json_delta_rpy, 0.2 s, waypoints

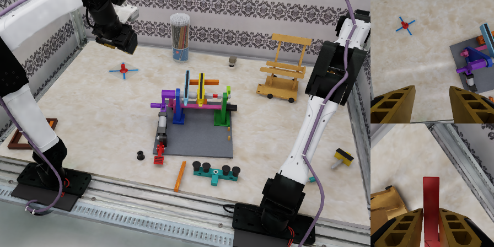R 524 -469 117, 35 -9 -93, -57 -81 -14, 18. L 297 179 277, 45 1 -89, -17 -98 -10, 43. Camera -433 -181 755, 69 17 -70, 23 -97 -1

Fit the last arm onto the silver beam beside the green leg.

{"right": {"position": {"x": 9.4, "y": 22.8, "z": 70.4}, "rotation": {"roll": 0.6, "pitch": -9.6, "yaw": -0.3}, "grip": 0.00}, "left": {"position": {"x": 7.9, "y": -24.9, "z": 1.0}, "rotation": {"roll": 1.1, "pitch": -2.2, "yaw": 2.2}}}
